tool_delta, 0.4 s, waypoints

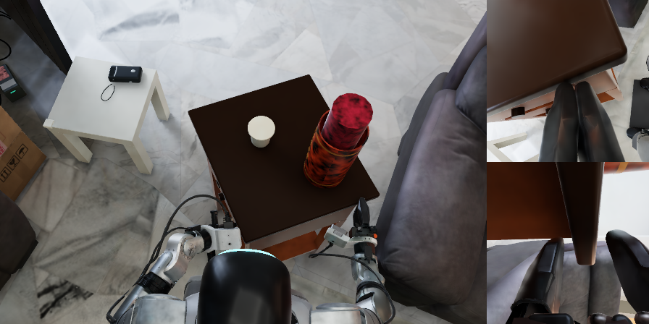R 299 1040 328, 6 11 99, 0 -99 11, 35. L -23 1040 271, 62 66 42, 11 46 -88, 0. Camera 1780, 0 92 40, 100 0 0

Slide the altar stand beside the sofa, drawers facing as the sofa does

R497500490500499500501 L500500500
